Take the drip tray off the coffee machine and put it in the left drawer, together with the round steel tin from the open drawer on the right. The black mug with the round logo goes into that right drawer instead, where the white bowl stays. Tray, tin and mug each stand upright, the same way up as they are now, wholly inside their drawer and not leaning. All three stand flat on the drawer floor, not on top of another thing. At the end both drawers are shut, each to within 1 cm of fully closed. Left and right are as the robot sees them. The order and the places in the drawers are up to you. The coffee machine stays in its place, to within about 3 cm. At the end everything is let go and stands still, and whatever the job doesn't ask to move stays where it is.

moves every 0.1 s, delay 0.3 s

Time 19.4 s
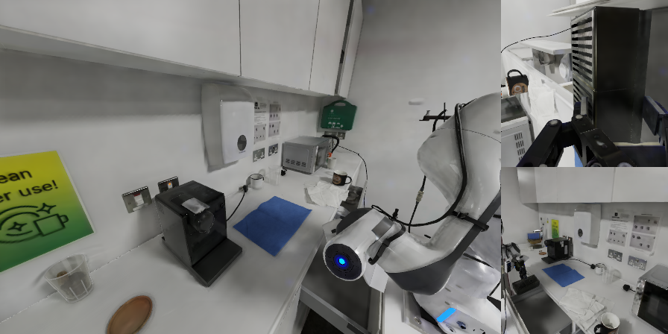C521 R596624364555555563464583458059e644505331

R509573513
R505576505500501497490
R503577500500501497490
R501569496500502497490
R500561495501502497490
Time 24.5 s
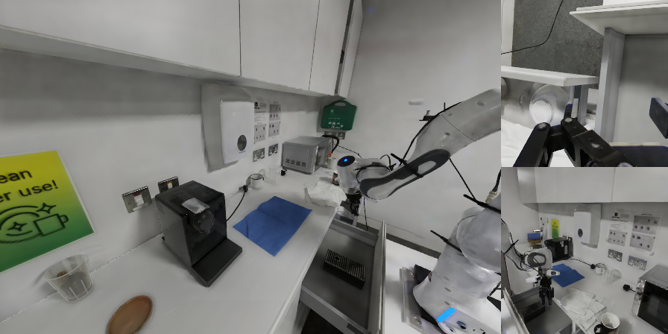C521 R646627425546587517449542425074e669501333

R547509574496499516500
R547510576496499516500
R546509578497499515500
R546510580498498515500
R546511581498498515500
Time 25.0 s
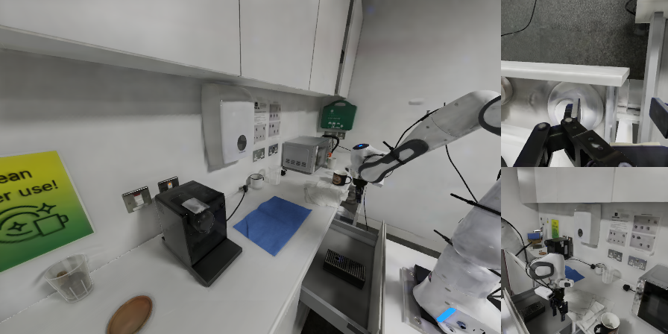C521 R665627450527596510440525424074e668502345

R546512581498498515500
R544513578498497514500
R539515573497497513500
R529518563496496511500
R521520555496496510500
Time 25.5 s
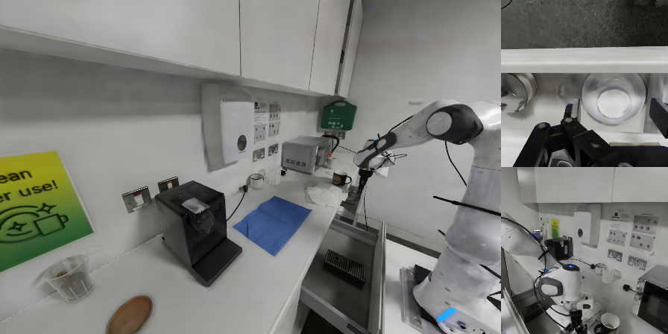C521 R685629477507599510434512426074e665509367

R511520543496496507500
R505519534497496506500
R499515524498496504500
R496510516498496504500
R494504509499496504500
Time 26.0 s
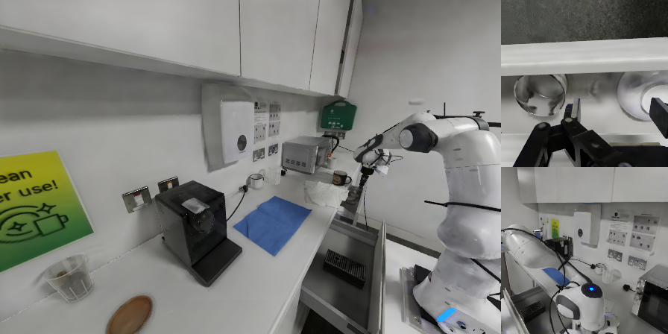C521 R699635496497600507433504426074e668522387

R493500505499496505500
R492498502499497505500
R492497500499497505500
R491497499499497504500
R491498499499497504500
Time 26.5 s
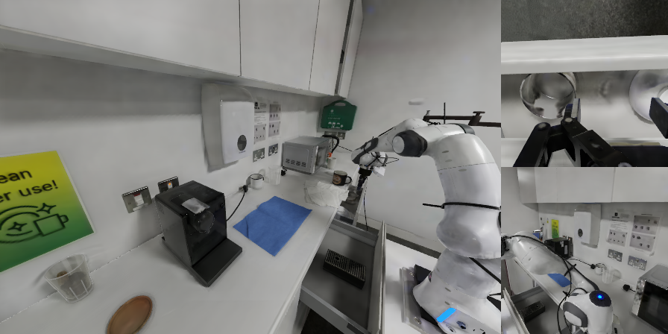C521 R701639502498600507433503426074e669528393

R493498499499497504500
R496498499499498503500
R499498499
hold
hold
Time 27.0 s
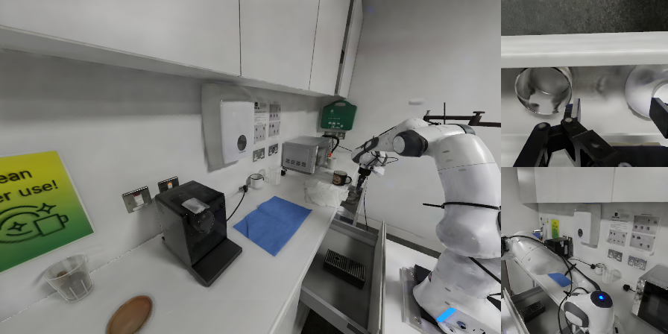C521 R699639502494600506435501424074e669528393

hold
hold
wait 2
R500501500500500499514
R501502500500500499514
R503507503500500499511
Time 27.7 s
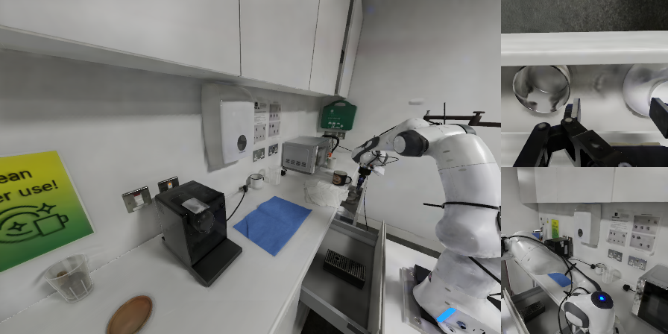C521 R699639502493600505435499424074e670528393

R506512506
R512522512
R517530518
R521537524
R523540527
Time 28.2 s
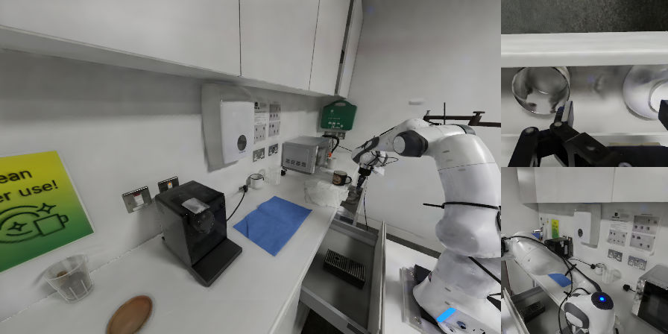C521 R699640502493600505435499424088e670529394

R523537526
R522532523
R520522516
R518513509
R519506501
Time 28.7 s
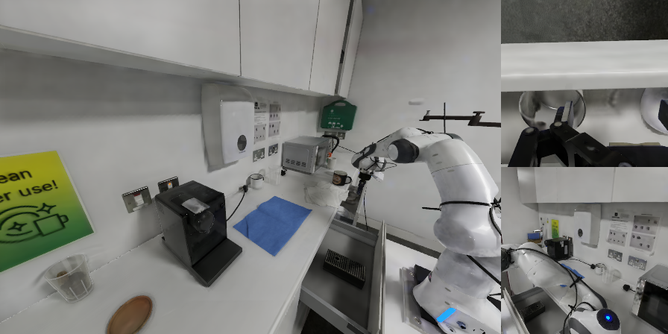C521 R706652506493600503435498424088e674538400

R523502493
R532501484
R541501475
R548501467
R551500461
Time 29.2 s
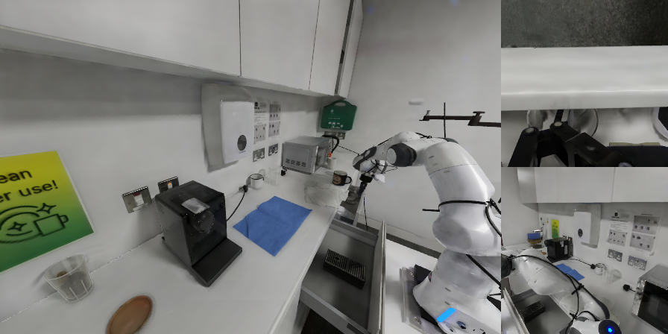C521 R711656508492600504436498424088e677542403

R549500460
R545499461
R531501473500500496500
R517502484500500496500
R500505499499500494500
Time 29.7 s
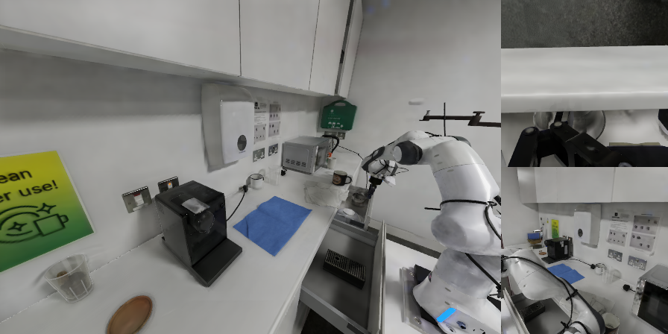C521 R724657499491600504436498423088e681540401

R487507511498499493500
R482511518497500492500
R481515523497500491500
R487519521497501491500
R494522517497501492500
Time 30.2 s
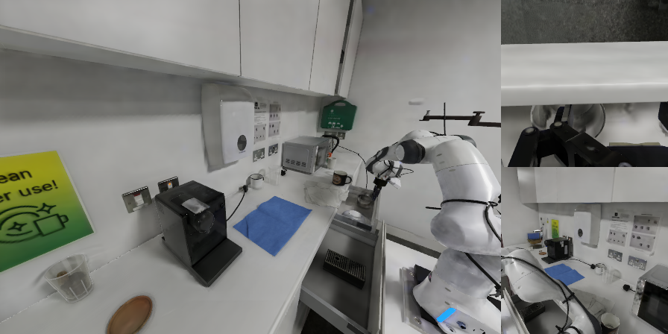C521 R727658496492600503436497423088e683539400

R502520511498501493500
R507517507498501494500
R509511505499501495500
R509506504499501495500
R508503504500501495500
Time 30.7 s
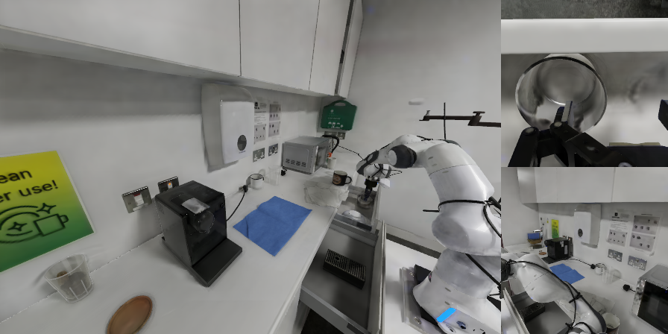C521 R719664502496600501436498423088e679545404

R508501503500501495500
R508501502500501495500
R508501502500501495500
R508501502500501495500
R507501502500501496500
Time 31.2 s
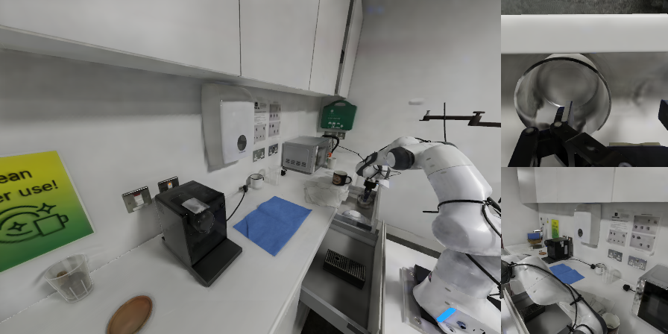C521 R719666503496600500436498423088e679547405

R504502502500501497500
R502502502
R501501502
R500500501
hold
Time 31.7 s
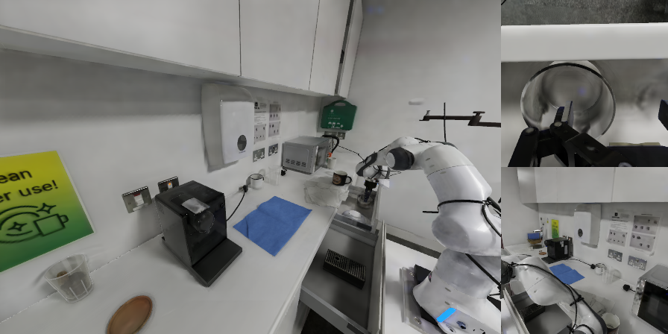C521 R721666503499600500435499424088e679547405

hold
hold
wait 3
R499506500500500500460
R498511500500500500460
R498516501500500500460
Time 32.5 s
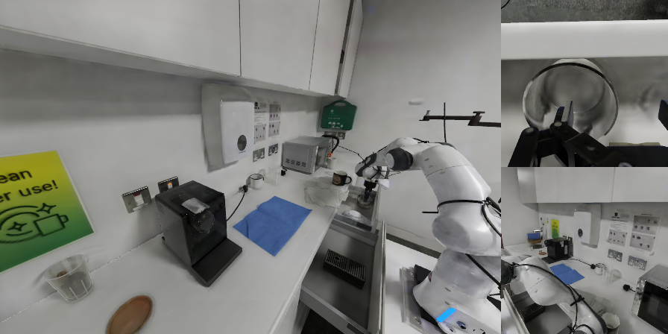C521 R721666504500600500435500424088e678548406

R497519502500500500460
R497515503500500501460
R497510504501500501460
R497505504501500501460
R496503504501500501466
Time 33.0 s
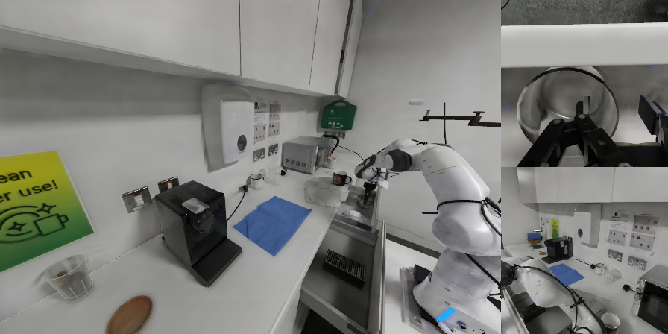C521 R722671503501600499435500424045e678550406

R496500503501500501476
R496499503501500501486
R495492500500500502492
R494486497499500502494
R492470495499500502494
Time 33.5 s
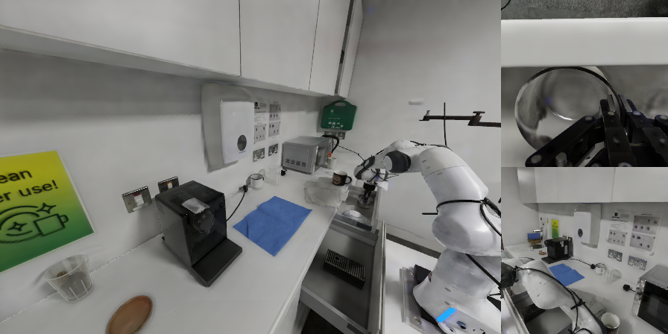C521 R722671504502600500436501424007e678551407

R490456493499500502495
R482444485
R476437476498501502495
R465440460498501502495
R456445447497501503495
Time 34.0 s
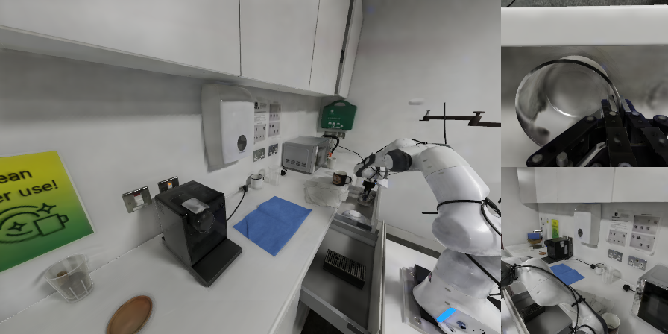C521 R721665506502600502436503423006e678548405

R446459432497500503495
R441469422497500503495
R437480415
R436487412
R436491410
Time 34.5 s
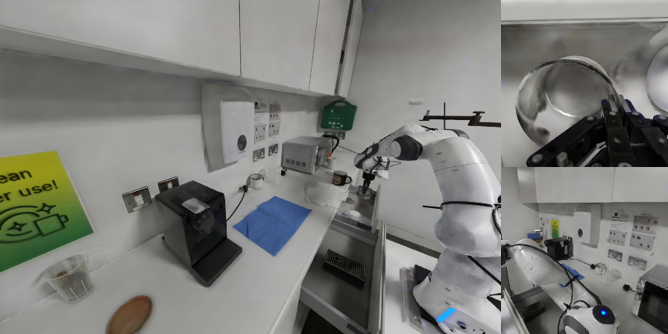C521 R710647498502600501435502424006e672532396

R437492410
R438491411
R438490412
R439489414
R439488415
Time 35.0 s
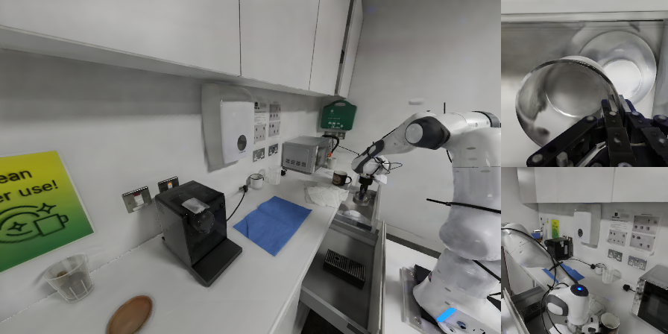C521 R686646473501600498435500424006e665515378

R439488416502500502495
R439489418503500502495
R440489419503500502495
R441490420503500502495
R443492423503500502495
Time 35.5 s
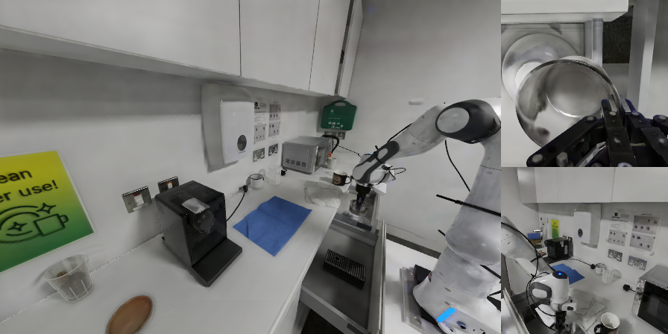C521 R663646446502600497435499424006e664505358

R445494425503500502495
R452505435503500502495
R459516444
R471531460
R479542472
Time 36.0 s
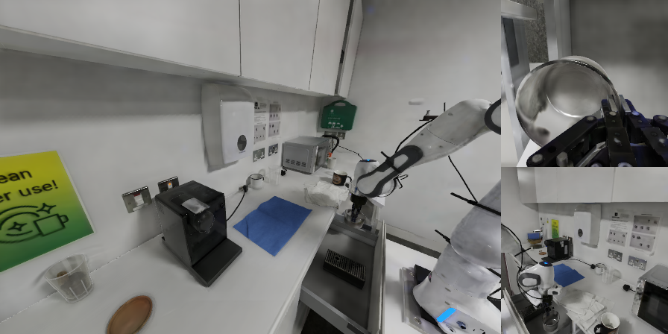C521 R640646420501600498436499424006e666501341

R489548484
R495550492
R498545497
R499539499
R498528501
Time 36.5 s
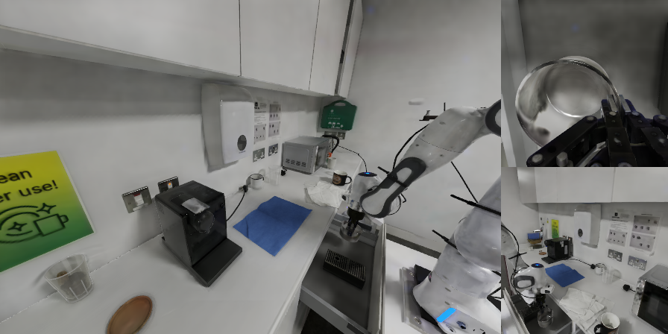C521 R629657407500600501436501423006e661502344

R497520503
R497512503
R498506503
R499502502
hold
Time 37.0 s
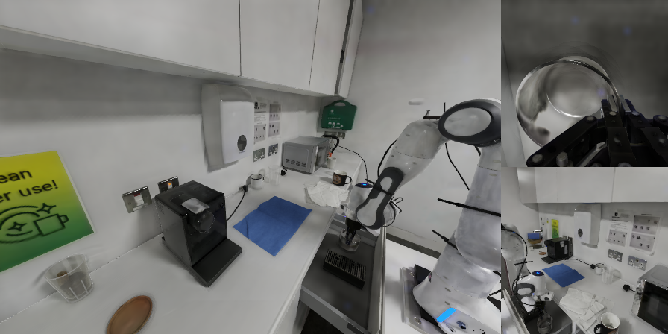C521 R629669406501600500435501424006e652507357

hold
hold
hold
hold
hold
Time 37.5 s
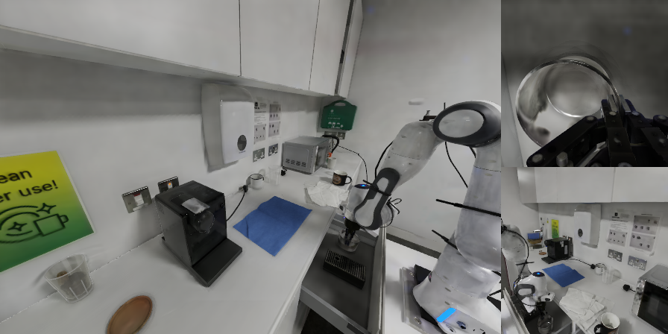C521 R629670406500600500435500424006e651507359

hold
hold
hold
hold
R500500500500500500540
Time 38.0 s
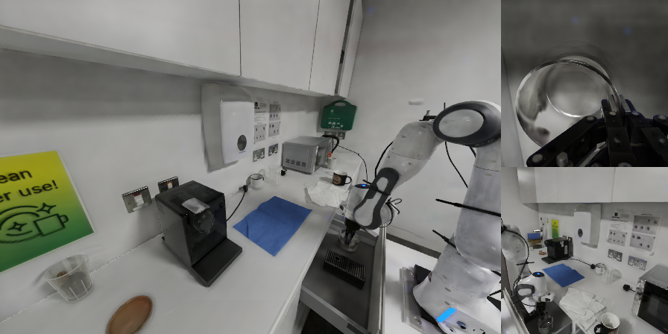C521 R629670406500600500435500424006e651507359

R500500500500500500540
R500499500500500500540
R500498500500500500540
R501493500500500500540
R501487500500500500540
R503475500499500500540
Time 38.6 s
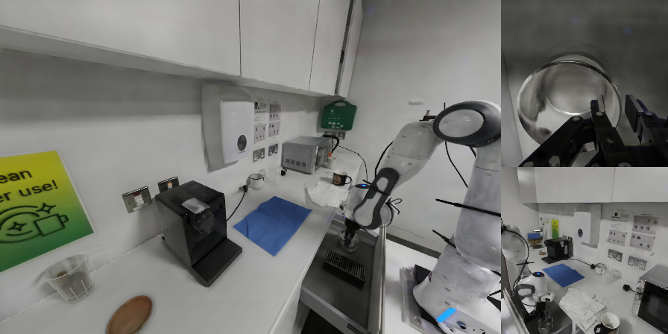C521 R629670406500600500435500424032e651507359

R505463500499500500533
R511447499498500500523
R515436499498500501514
R523427498497500502500
R530423496496499503500
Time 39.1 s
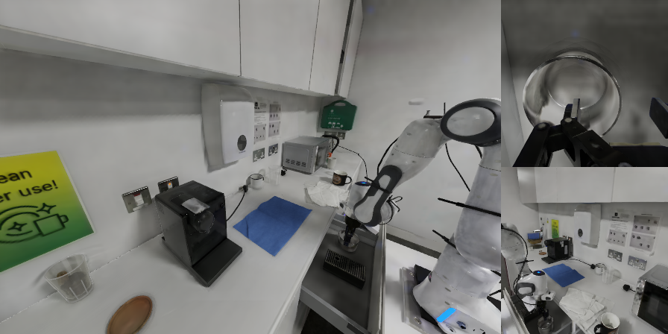C521 R629666407499600500435500424079e654506354

R543433488494499505500
R553444482492499507500
R567463472490499509500
R575479464488499510500
R579490459488499511500
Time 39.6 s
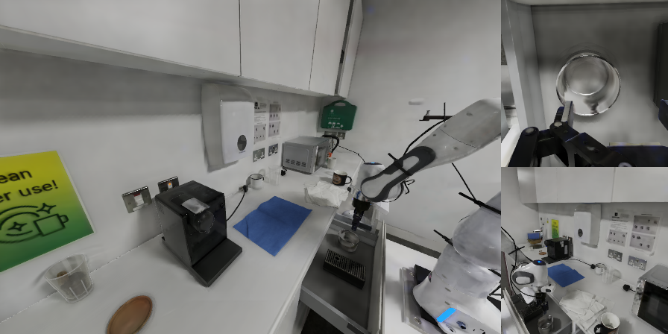C521 R637643409495600494435492425088e670501331

R578496458487498511500
R568506463489498510500
R558515470490498508500
R540532480492498505500
R528548488493498501500
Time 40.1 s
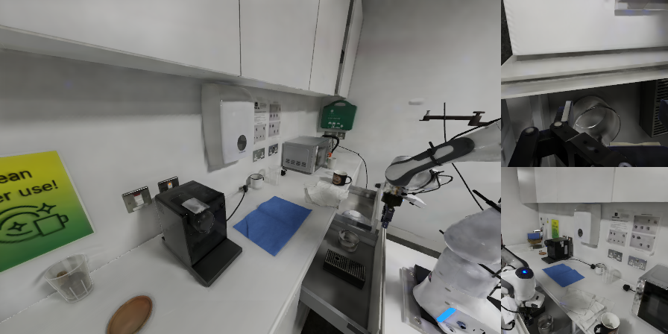C521 R665637399481596480437472428088e680503316

R516554498495498499500
R505556505497498499500
R497544510498498500500
R494531513499498500500
R493517516500498500500
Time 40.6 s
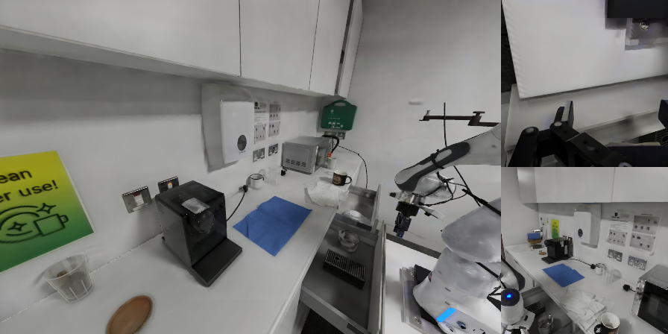C521 R676648394472593476440464429088e681502326

R492508517501499501500
R485503521504500502500
R479501524506500503500
R467500533509500505500
R457499541512500506500
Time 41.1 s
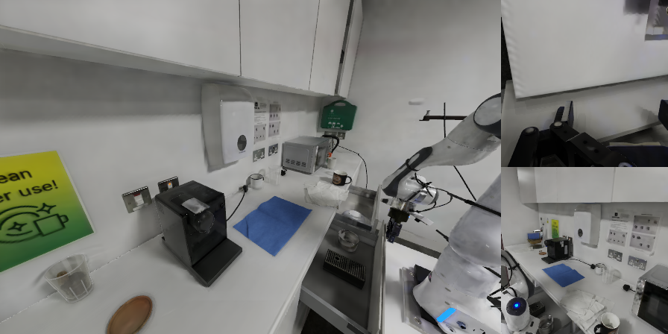C521 R672657397471592476442462428088e675502345

R449499547514499506500
R445498551515498506500
R443497553516499507500
R443497554517499508500
R443498553519500509500
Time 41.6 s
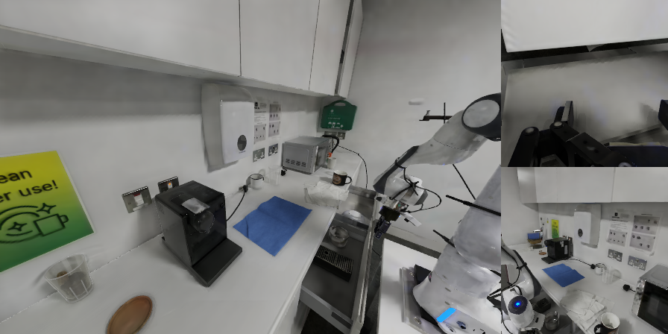C521 R661658407463592488442467426088e670503350

R444499553521500510500
R448500550520501510500
R451500547519500510500
R459499540514499508500
R465498534510499506500
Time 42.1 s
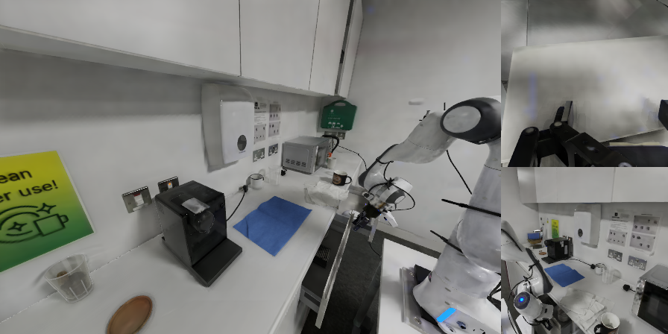C521 R641658424452587511443478421088e660505357

R471497529506498504500
R474496524503498503500
R477496519502498503500
R479496517501499503500
R482496514501499503500
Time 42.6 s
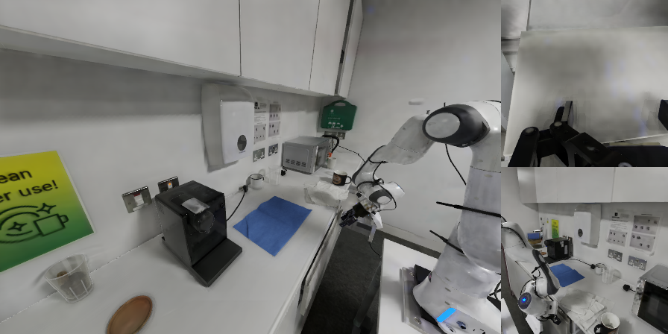C521 R631659434447581524442486419088e654508363

R484496512501499503500
R486496510
R486496508
R486495508
R486495508
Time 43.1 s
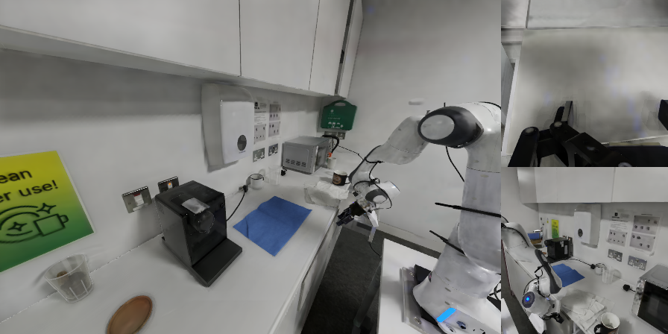C521 R629659437447581524443487419088e652509364

R487495507
R489496505
R493496503
R494497502
R494497502
R501499498
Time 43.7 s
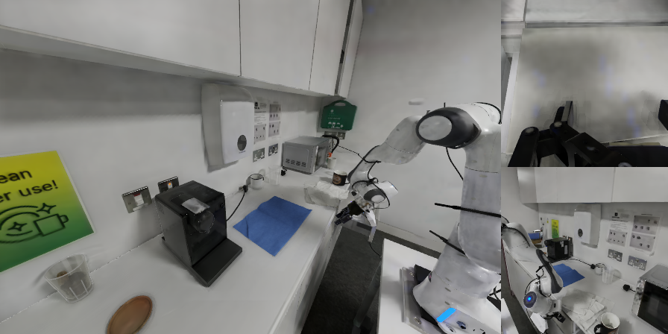C521 R627659439446580524444487418088e651509365

R508500493
R508500493
R509500493
R513496490
R517492486499499500500
R526481482497499499500
R533469478496498499500
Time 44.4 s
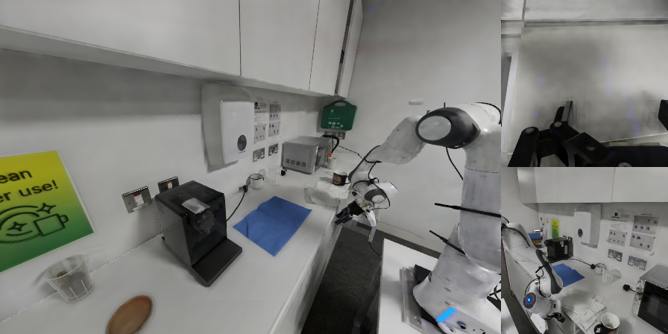C521 R627659439445580524444486418088e652509364

R539450481495501499500
R543435486495503498500
R544422496495506496500
R542415502495508495500
R537418514495510493500
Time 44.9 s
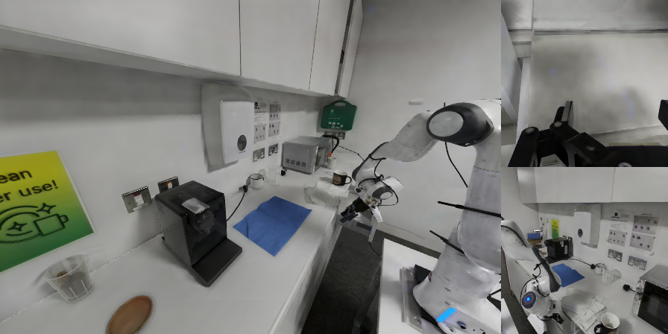C521 R636651438447583518445483418088e660506356

R532425523495511492500
R523438537493513489500
R519450551491514486500
R515462564489515483500
R514470573488516481500
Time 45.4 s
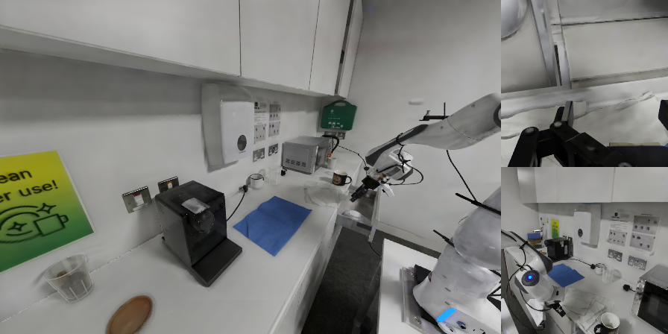C521 R647624446454587517437482424088e674501339

R516477580487516480500
R518480584487516479500
R520487584487516480500
R522491582488515480500
R523504575489514482500
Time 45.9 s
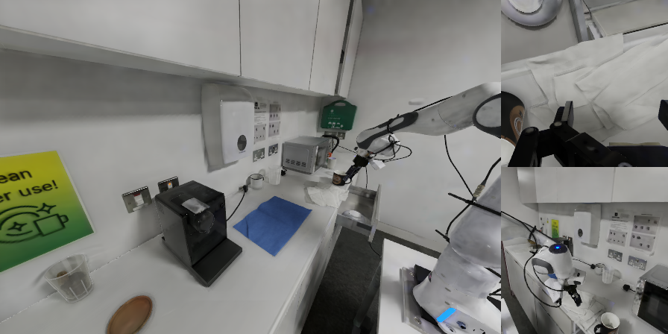C521 R649603472474596514421487440088e667504350

R525514570490512483500
R525524559492510486500
R526528550493509488500
R525528536495507490500
R523524525496505492500
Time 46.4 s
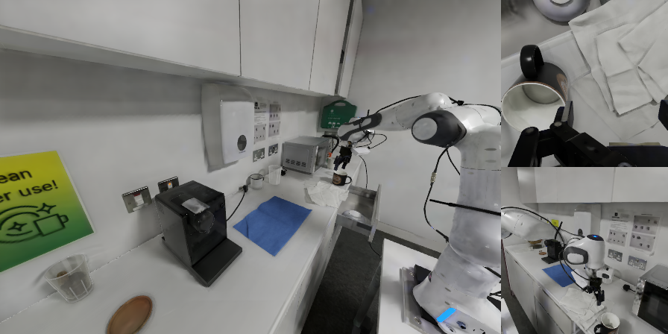C521 R651600495490599505413494452088e658512372

R520518515498504494500
R518512508498503495500
R517506503499503496500
R516502501499503497500
R516500499499503497500
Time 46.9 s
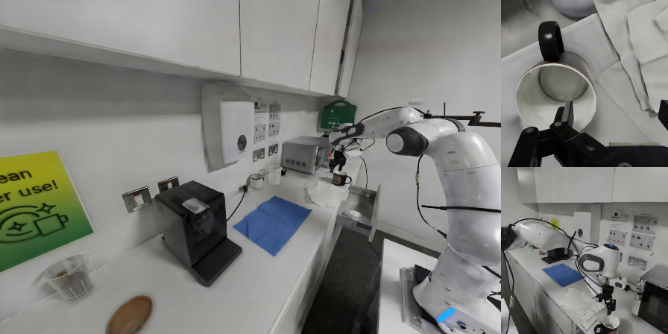C521 R654610506497600501410498456088e654523387

R515500499499503497500
R515501498499503497500
R515502498499503497500
R514502498499502498500
R509502498
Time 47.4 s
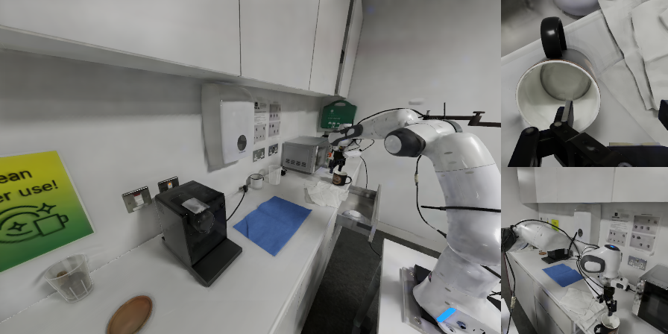C521 R654611507498600501410499456088e654525388

R504501499
hold
R498500499
R498500499
hold
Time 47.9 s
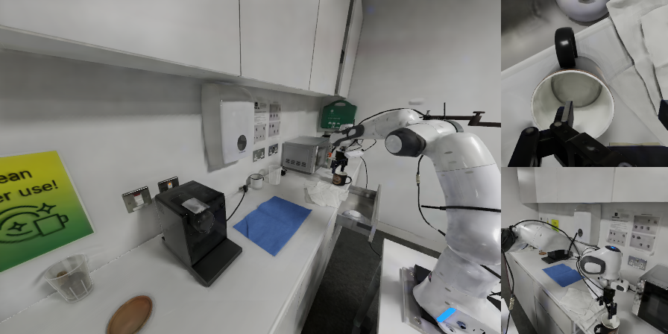C521 R658611507500600500409500458088e655525388

hold
hold
R501506501500500500460
R502512503500500500460
R502518505500500500460
R503521507500500500460
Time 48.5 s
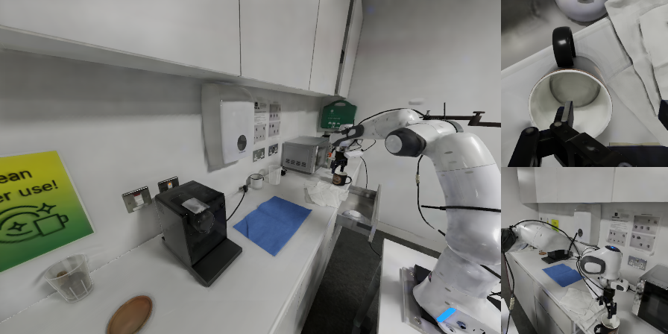C521 R658612507500600500409500458087e655525389

R502517508501500500460
R501512509502500500460
R499506510503500501460
R499502510503500501466
R499500509503500501476
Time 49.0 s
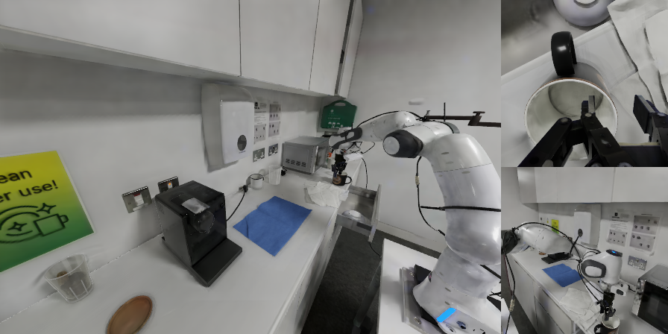C521 R659617506501600497409500458040e655526390

R499500509503500501486
R499497506502500501494
R500493504502500501495
R505484502502498501495
R510475500502497501495
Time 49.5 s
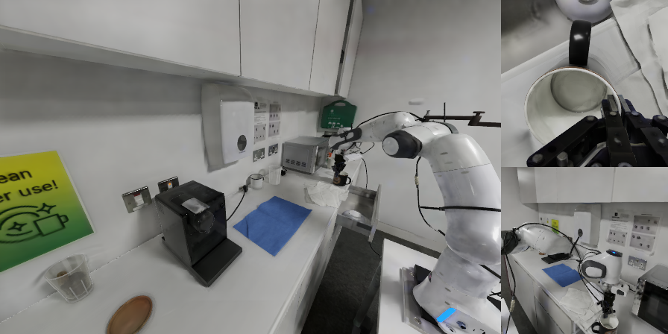C521 R659617507501600498409500458005e655527390

R523469494502492501495
R535466487501488501495
R550469478500483501495
R560475469499479501495
R565482463499476501495
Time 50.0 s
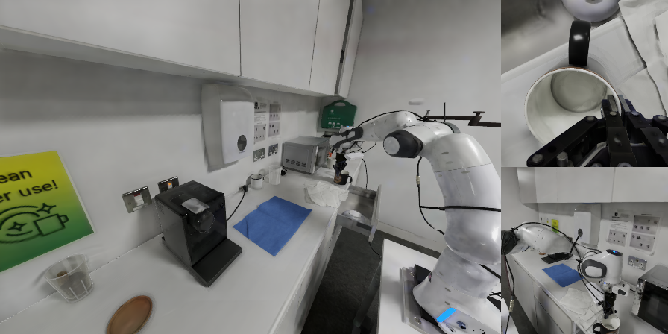C521 R662614508501600500410501456005e656526390

R565487461499475501495
R555497465500478501495
R546505470501480501495
R529523478502485501495
R516536483502489500495
